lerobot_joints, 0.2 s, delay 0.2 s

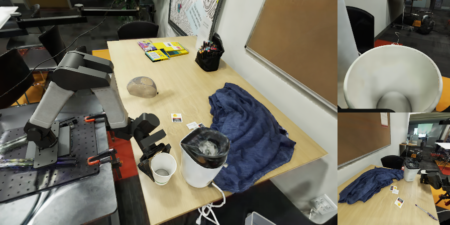R joints -16 129 48 47 54 27, 366 -236 45, 25 -91 -34, -96 -27 3, 67. Camera 252 -480 662, 31 62 -72, 92 -38 7
{"j1.pos": -16.1, "j2.pos": 129.4, "j3.pos": 47.8, "j4.pos": 47.2, "j5.pos": 53.5, "j6.pos": 27.0, "grip.pos": 91}

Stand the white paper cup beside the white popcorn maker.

{"j1.pos": -18.8, "j2.pos": 133.4, "j3.pos": 51.0, "j4.pos": 47.2, "j5.pos": 55.3, "j6.pos": 29.9, "grip.pos": 88}
